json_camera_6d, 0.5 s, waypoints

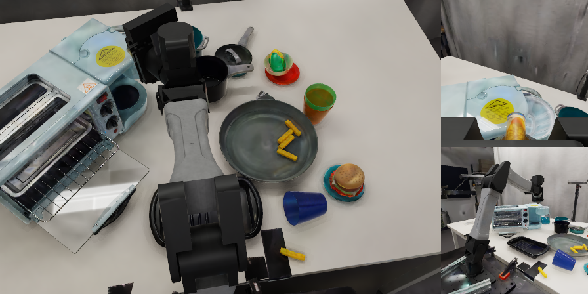R -168 -188 788, -61 -56 56, 78 -53 32, 24. Camera 830, 1 -52 -86
{"arm": {"position": [-0.168, -0.188, 0.788], "rotation": [-0.121, -0.638, -0.761, 0.783, -0.533, 0.322], "gripper": 0.024}}

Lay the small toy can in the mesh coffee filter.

{"arm": {"position": [-0.150, -0.238, 0.834], "rotation": [-0.123, -0.675, -0.728, 0.805, -0.496, 0.324], "gripper": 0.017}}
